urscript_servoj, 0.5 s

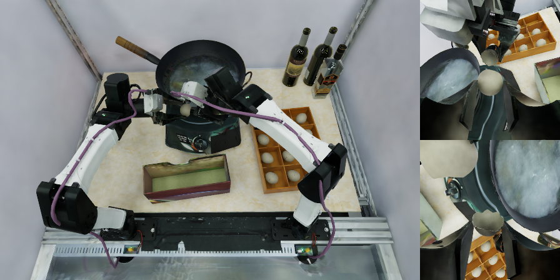R joints 45 99 105 -52 0 -35, 340 -4 259, 48 49 -73, 88 -30 37, 41. L joints -11 78 67 -12 71 45, 316 90 303, 11 -99 -12, -92 -6 -38, 40. Camera -154 -25 959, 48 3 -88, 0 -100 -4
servoj([0.7839, 1.7357, 1.8355, -0.9145, 0.0020, -0.6095]) # right
rq_move(136) # right
servoj([-0.1834, 1.3676, 1.1735, -0.2129, 1.2376, 0.7834]) # left
rq_move(138) # left

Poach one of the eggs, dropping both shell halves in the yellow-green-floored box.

servoj([0.9192, 1.6328, 1.6851, -0.9763, 0.1665, -0.2920]) # right
rq_move(167) # right
servoj([-0.1525, 1.1270, 0.9572, -0.4072, 1.2136, 0.9043]) # left
rq_move(170) # left
